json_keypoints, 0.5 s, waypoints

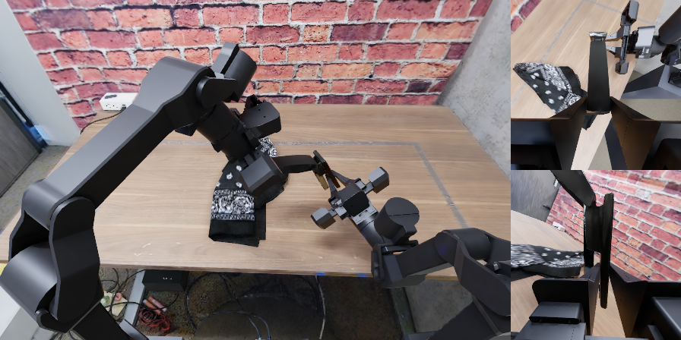R 380 -148 158, 89 45 6, 36 -78 51, 10. L 311 21 261, 25 -45 -86, -90 -44 -3, 29. Camera -54 18 633, 69 3 -72, 3 -100 -1
{"right": {"points": [272.5, -201.3, 150.7, 374.3, -136.1, 150.5, 384.9, -159.3, 165.5]}, "left": {"points": [282.0, 75.3, 363.9, 289.6, 10.6, 260.2, 333.3, 31.9, 261.5]}}

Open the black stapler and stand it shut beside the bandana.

{"right": {"points": [271.3, -195.0, 149.0, 370.3, -126.4, 154.6, 381.2, -146.5, 158.4]}, "left": {"points": [272.3, 70.1, 360.7, 299.8, 5.5, 262.9, 317.2, 15.2, 263.4]}}
